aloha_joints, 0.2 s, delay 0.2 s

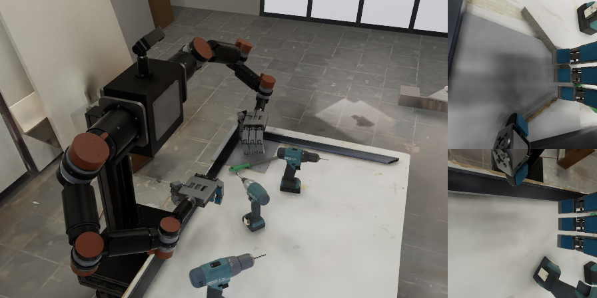R joints 145 -44 14 89 -17 46 -103, 306 -260 123, -7 3 -100, -59 -81 2, 75, tips -100 -53 143, -122 -144 145, -95 -162 142, -67 -177 139. L joints -133 -31 -28 91 18 54 112, 342 321 32, 11 -3 -99, 61 -79 9, 64, tips -101 56 141, -117 143 143, -83 148 140, -51 156 134. Camera 871 -1475 1294, -28 78 -56, 94 34 0
[-2.315, -0.547, -0.493, 1.589, 0.312, 0.936, 1.948, 0.44, -0.101, 0.056, 0.141, -0.117, 0.143, 0.143, -0.083, 0.148, 0.140, -0.051, 0.156, 0.134, 2.533, -0.759, 0.243, 1.551, -0.300, 0.800, -1.799, 0.53, -0.100, -0.053, 0.143, -0.122, -0.144, 0.145, -0.095, -0.162, 0.142, -0.067, -0.177, 0.139]

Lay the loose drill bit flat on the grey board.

[-2.306, -0.547, -0.499, 1.571, 0.311, 0.953, 1.958, 0.44, -0.101, 0.055, 0.141, -0.117, 0.143, 0.143, -0.083, 0.148, 0.140, -0.051, 0.156, 0.134, 2.533, -0.759, 0.243, 1.551, -0.300, 0.800, -1.799, 0.54, -0.100, -0.054, 0.142, -0.121, -0.143, 0.145, -0.095, -0.161, 0.142, -0.066, -0.176, 0.139]
